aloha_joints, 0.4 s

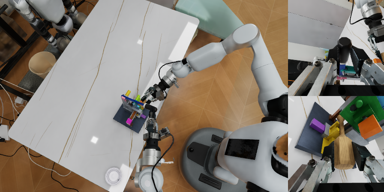R joints -141 -39 75 91 35 29 -1, 581 -55 61, 42 84 -35, 71 -6 71, 34. L joints -37 -24 66 -112 -19 -20 13, 498 5 295, 37 -91 -17, -30 5 -95, 23. Camera 450 205 1100, 13 -28 -95, -91 -41 0
[-0.648, -0.421, 1.160, -1.960, -0.334, -0.343, 0.219, 0.23, -2.453, -0.678, 1.302, 1.584, 0.617, 0.512, -0.011, 0.33]

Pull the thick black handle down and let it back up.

[-0.554, -0.392, 1.194, -1.998, -0.074, -0.360, -0.002, 0.00, -2.453, -0.678, 1.302, 1.584, 0.617, 0.512, -0.011, 0.00]
